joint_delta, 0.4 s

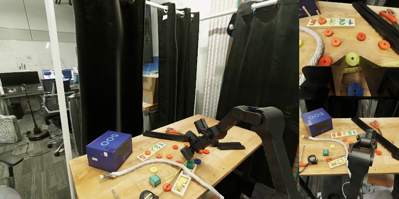R joints -26 115 64 2 -19 -21, 455 -162 35, 69 3 -72, 4 -100 0, 33. Camera 51 474 541, 71 -65 -25, -68 -73 -3

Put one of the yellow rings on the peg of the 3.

R585529647407552559493
